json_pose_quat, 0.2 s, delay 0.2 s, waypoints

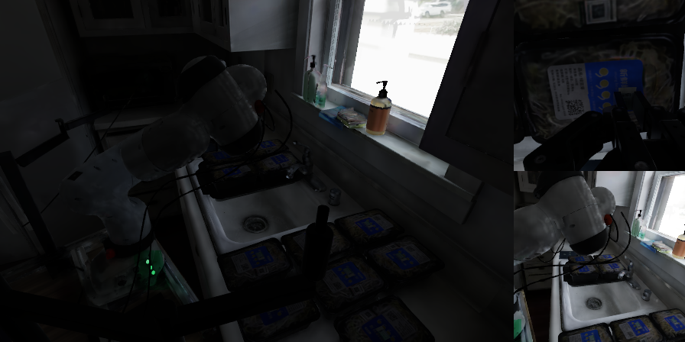R 442 233 137, -2 1 -100, -94 34 3, 15. Camera -92 -675 673, 54 66 -53, 78 -63 0
{"arm": {"position": [0.442, 0.233, 0.137], "rotation": [0.008, 0.574, -0.819, -0.010], "gripper": 0.015}}

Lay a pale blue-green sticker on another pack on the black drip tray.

{"arm": {"position": [0.447, 0.225, 0.142], "rotation": [-0.003, 0.583, -0.812, -0.006], "gripper": 0.000}}
